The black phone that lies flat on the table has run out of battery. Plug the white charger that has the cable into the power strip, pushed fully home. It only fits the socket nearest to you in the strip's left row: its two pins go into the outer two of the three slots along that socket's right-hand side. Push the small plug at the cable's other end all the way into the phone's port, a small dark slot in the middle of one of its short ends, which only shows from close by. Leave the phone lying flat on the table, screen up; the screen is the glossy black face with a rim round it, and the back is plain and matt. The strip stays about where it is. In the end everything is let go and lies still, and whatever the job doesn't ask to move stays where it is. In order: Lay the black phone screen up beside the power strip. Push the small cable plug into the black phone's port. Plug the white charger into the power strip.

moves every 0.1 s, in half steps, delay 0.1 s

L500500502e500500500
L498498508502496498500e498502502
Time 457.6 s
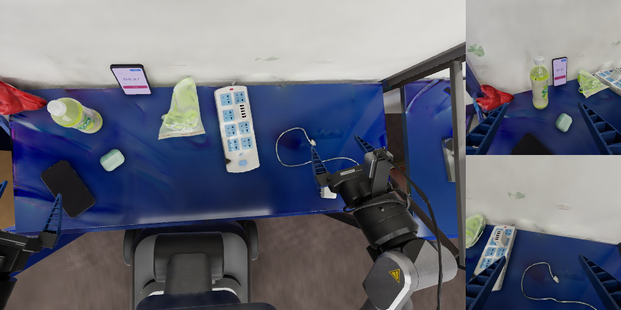C583 R573656259480558579597499525101e574641147 L414656235525527593597500474101e428622115

L493494518506492496500e498504502
L495492526508490494500e494506504
L491492530508488494500e492506506
L488494533510484492500e492508508
L486498535510480492500e492510508
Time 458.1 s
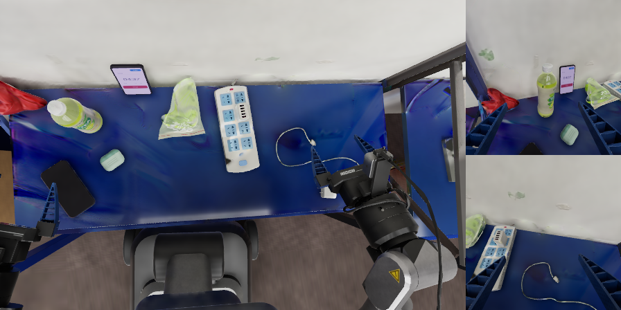C583 R573656259480558579597499525101e574641147 L411654242515520597599498485101e427624116

L484504535506478490500e492510510
L482510531505476488500e490510510
L483518527503474488500e487510511
L483530523499474486500e487512511
L485540517495474486500e487512513
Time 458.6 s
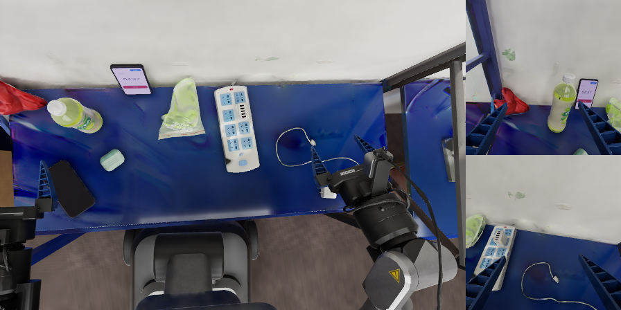C583 R573656259480558579597499525101e574641147 L405657249493516598599488509101e425626119

L490552508491472488500e487512513
L496564500485474487500e489510512
L500572490481476487500e489510514
L505578480477476487500e489510512
L513584471474478491500e489510512
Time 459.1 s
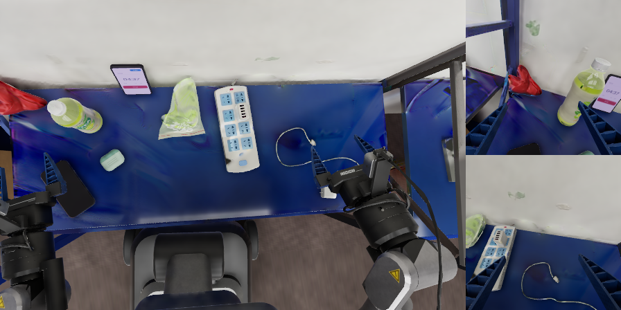C583 R573656259480558579597499525101e574641147 L402674247471532590592482536101e422629122

L520584463470482491500e489508512
L524582455468484492500e489508512
L526576451470488495500e489508512
L531572447470490495500e492506510
L529564445470492497500e492506510
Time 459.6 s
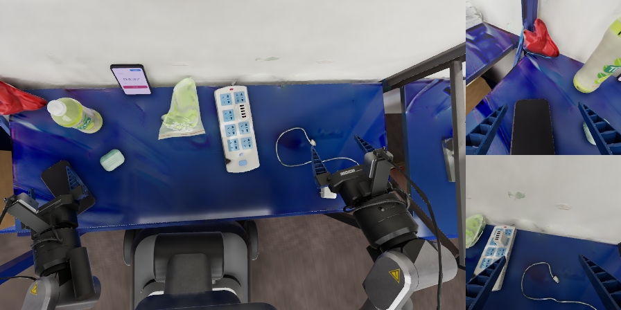C583 R573656259480558579597499525101e574641147 L406695235461556573584489553101e419630124

L528554449472496499500e494506508
L524544453476496499500e494504506
L520534459480496499500e494504506
L515524471486500499500e496502504
L509514482492500500500e498500502
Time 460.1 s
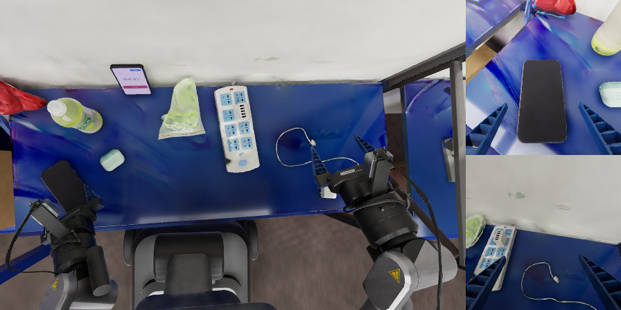C583 R573656259480558579597499525101e574641147 L412705224459570558582500558101e418631126

L502506492e500500500
L502502498
hold
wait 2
L500508504500502500493
L498514506498502500493
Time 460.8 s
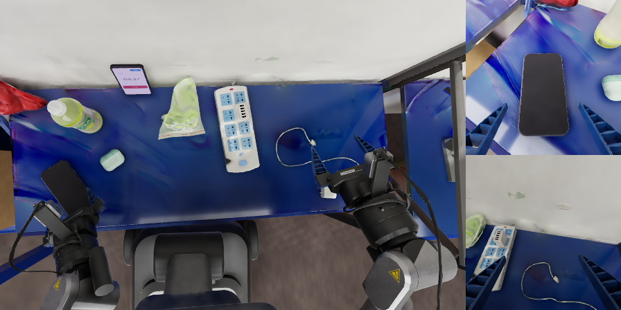C583 R573656259480558579597499525101e574641147 L412706223459571558582500557099e418632126

L496510506
L494506508
L492510506
L492510508
L494508508
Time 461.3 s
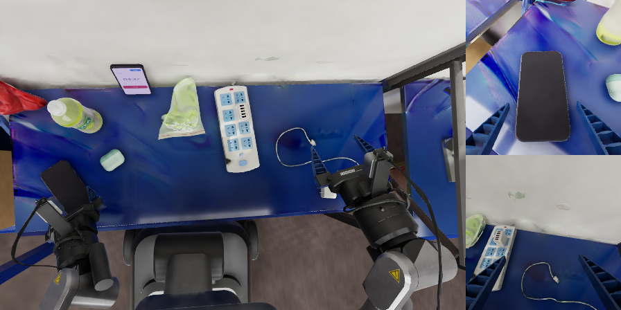C583 R573656259480558579597499525101e574641147 L411709225460571557582501557095e417633128

L496506508
L496506506
L496506506
L496504506
L496504506
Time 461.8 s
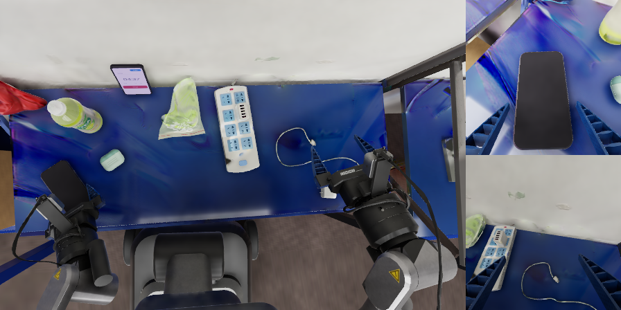C583 R573656259480558579597499525101e574641147 L410711226460571557582501557095e417634129

L496504506
L496506506
L496506506
L494504506
L496502504
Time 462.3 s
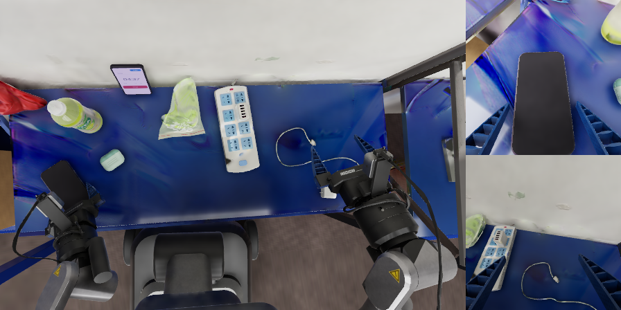C583 R573656259480558579597499525101e574641147 L410712227460571557582501557095e416635130

L496502504
L496504506
L496506506
L496504506
L496502504
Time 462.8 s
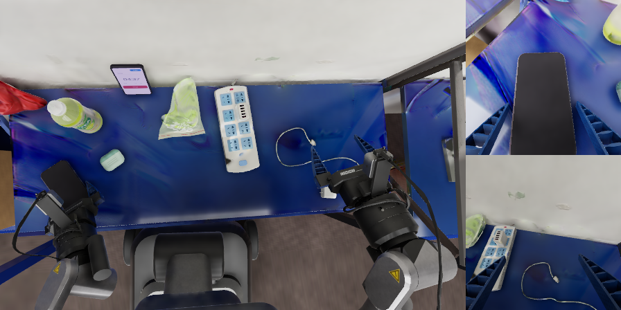C583 R573656259480558579597499525101e574641147 L409713228460571557582501557095e416636131

hold
hold
hold
L500498500502500500460
L500500500500500500460
L498500498500500500460
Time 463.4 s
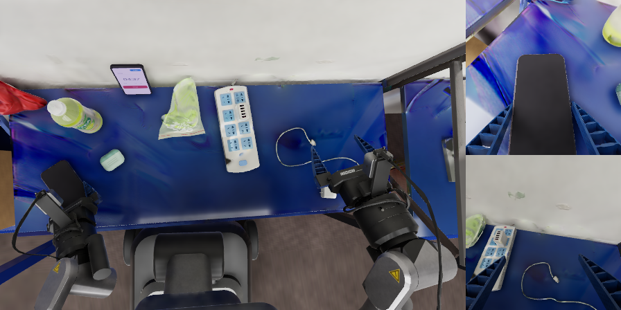C583 R573656259480558579597499525101e574641147 L409713228460571558582500557078e416636131

L500500498500500500460
L500500498500500500460
L500500500500500500460
L500488500
L500476500
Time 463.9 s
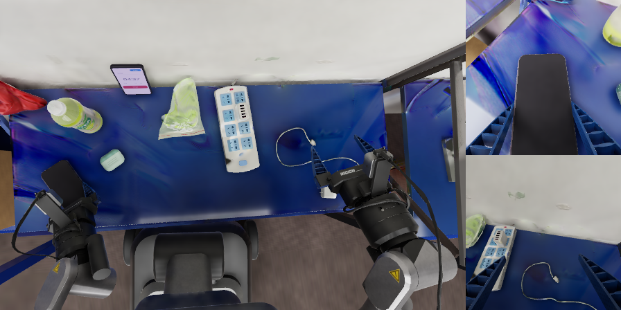C583 R573656259480558579597499525101e574641147 L409713228460571557582500557078e416635131

L500470502
L500470502
L498468502
L498468502
L498480502
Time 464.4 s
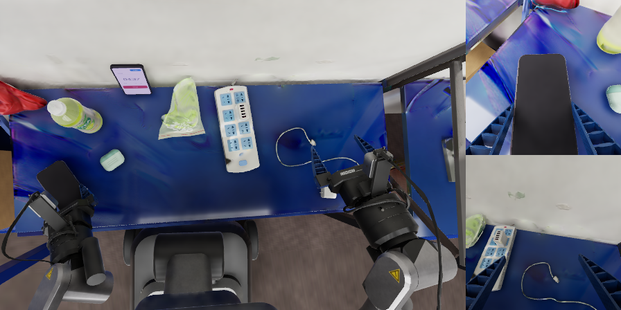C583 R573656259480558579597499525101e574641147 L409705228460571558582500557078e414634130

L500492502
hold
L500498504
L500498504
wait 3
L502498504502500498490e498498500
L510496508506498492490e500496496
L523494515515496485490e502494490
L535492518521496475490e505488486
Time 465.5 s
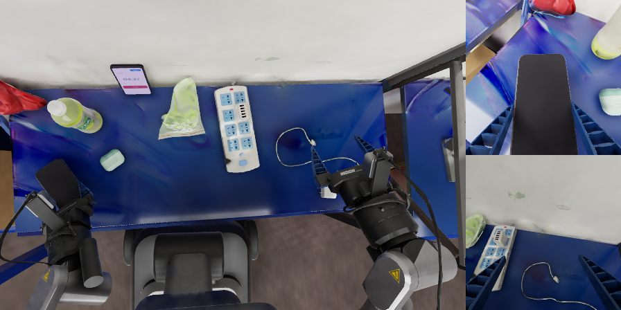C583 R573656259480558579597499525101e574641147 L411704230463570561581493558078e414632129

L545490518526496467490e505486480
L553484517528494461490e507484478
L561480517528494457490e509484478
L571474513526494451490e509482478
L578470510525496445490e509480476
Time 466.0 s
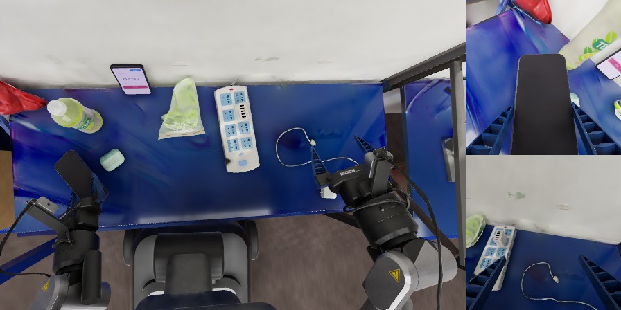C583 R573656259480558579597499525101e574641147 L426698236484562577567449554078e416629124

L584464504523498441490e511478475
L582460496521500439490e511476475
L581456488517502439490e511476477
L577458482511502442490e511476479
L573456480509502444490e511480481
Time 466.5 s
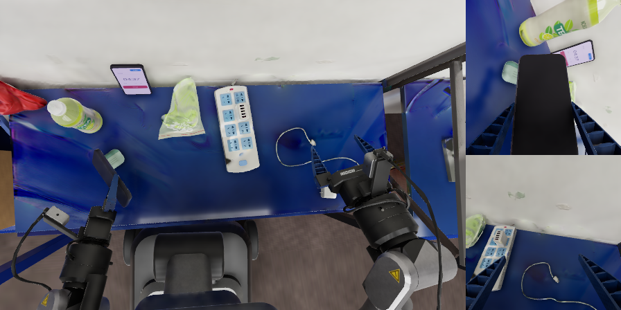C583 R573656259480558579597499525101e574641147 L447687235515547587527413542078e418623119

L569456477507506448490e509480482
L559462475502506454490e505482486
L547470474500506462490e505484488
L537478480499506474490e506488490
L521488487499504486490e504492494
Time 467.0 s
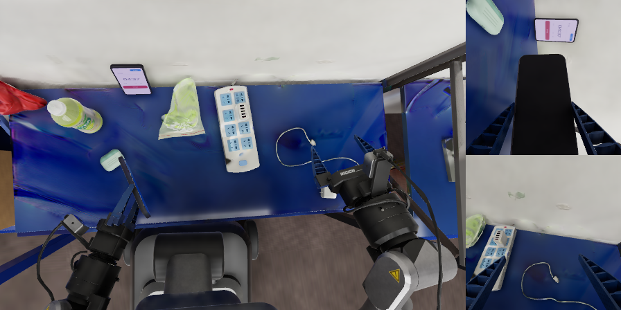C583 R573656259480558579597499525101e574641147 L461678230535535587495408539078e420620116

L508494494500500494490e502496496
hold
hold
L502502498
L502502498
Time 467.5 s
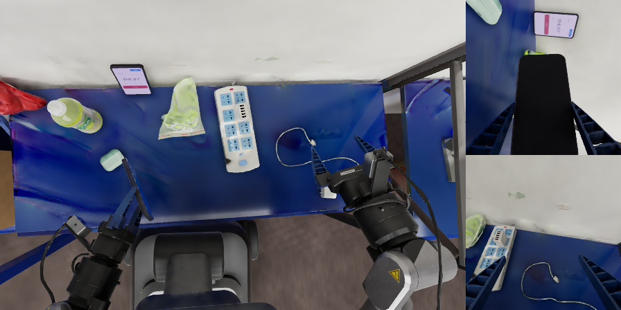C583 R573656259480558579597499525101e574641147 L462677230535534587493408539078e420619115

hold
hold
hold
hold
hold
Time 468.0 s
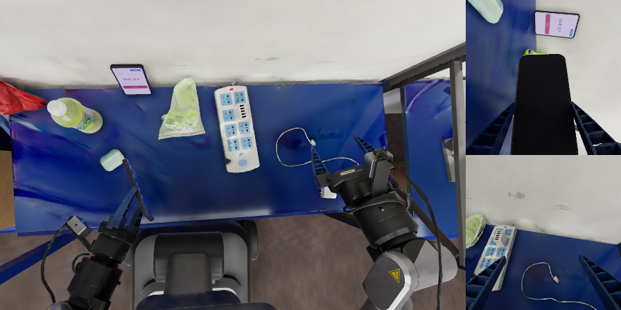C583 R573656259480558579597499525101e574641147 L462677230535534587493408539078e420620116

L504498500500502498490e496502502
L512494507502504490490e494510508
L523488515505508482490e493522518
L533482524507510474490e493534526
L541476528510514468490e492542534
L549472528508520460490e492550544
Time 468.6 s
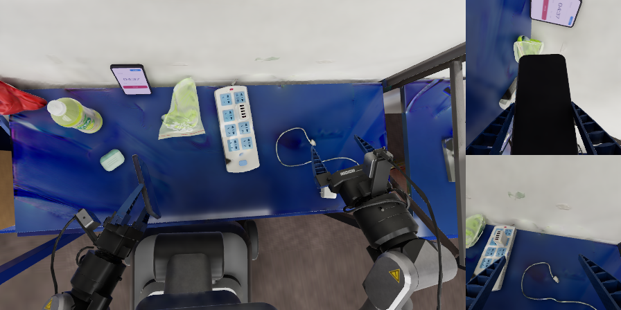C583 R573656259480558579597499525101e574641147 L470674233548522585478410536078e419625120

L553470527506526458490e489554552
L555468525504530458490e491554558
L555464521500532458490e493554564
L553464515496536458490e493550568
L552464509494540460490e494548574
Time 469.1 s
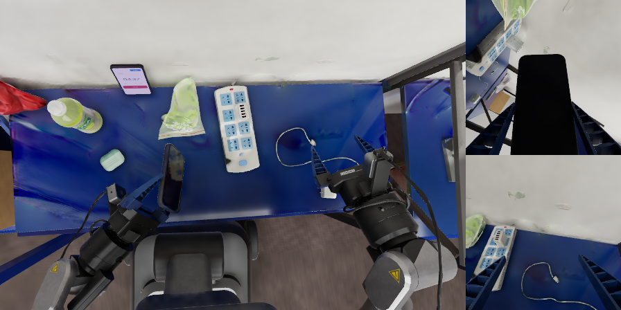C583 R573656259480558579597499525101e574641147 L485665237574497567454425547078e417638134

L546468504492542464490e496542576
L538470500490542467490e498536574
L532472498487542473490e501530570
L526474495487538479490e501524564
L520478495487534483490e501518556
